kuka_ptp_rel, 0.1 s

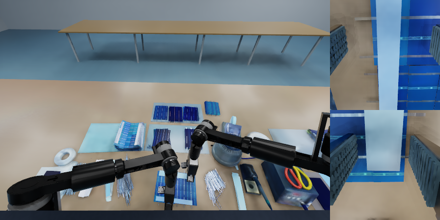R joints -31 81 -57 66 70 -31, 452 -138 19, 0 -1 -100, 99 -12 0, 44. L joints 36 106 -48 123 -75 28, 335 -23 20, 0 0 -100, 99 -11 0, 68. Torso joints 351. Base. Camera 107 -2 839, 74 0 -68, 0 -100 0

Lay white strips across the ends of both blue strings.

R: PTP_REL {A1 0.51, A2 -0.37, A3 -0.76, A4 0.25, A5 0.47, A6 0.26}
R: GRIP(44.8)
L: PTP_REL {A1 0.00, A2 -1.64, A3 -1.81, A4 0.51, A5 0.07, A6 -0.36}
L: GRIP(69.3)
